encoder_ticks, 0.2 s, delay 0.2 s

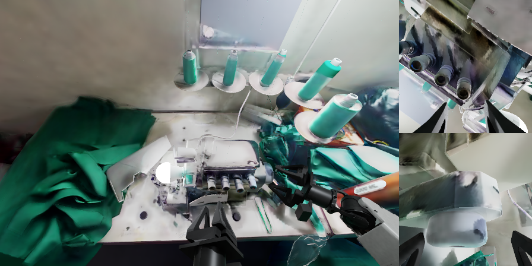R joints -10 -44 34 86 33 32 8, 587 -167 109, 53 81 -26, 43 0 90, 89. L joints 27 49 -71 -125 -97 25 58, 481 67 216, 88 -17 -44, -13 81 -58, 37. Camera 426 116 619, 56 -5 -83, -2 -100 4
1935,1548,2440,3023,2418,2415,2136,89,2358,2609,1242,623,945,2336,2703,37

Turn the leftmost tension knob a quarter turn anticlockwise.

1953,1562,2433,3004,2494,2436,2064,90,2358,2609,1242,624,945,2336,2703,38
